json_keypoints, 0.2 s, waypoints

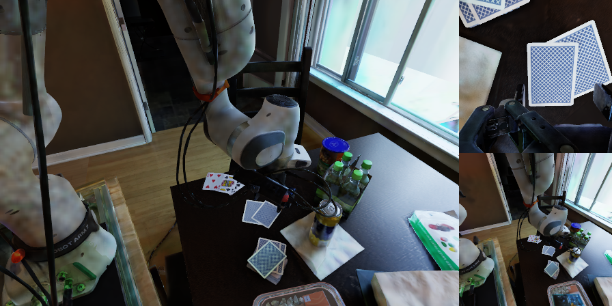R 482 -83 51, -1 2 -100, -35 94 2, 74. Camera 155 -425 624, 39 67 -63, 85 -53 -3
{"arm": {"points": [482.8, -85.4, 170.9, 498.2, -127.0, 49.9, 465.0, -39.1, 51.9]}}

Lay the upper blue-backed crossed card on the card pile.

{"arm": {"points": [480.8, -86.4, 145.7, 496.5, -128.0, 24.7, 462.8, -40.2, 26.8]}}
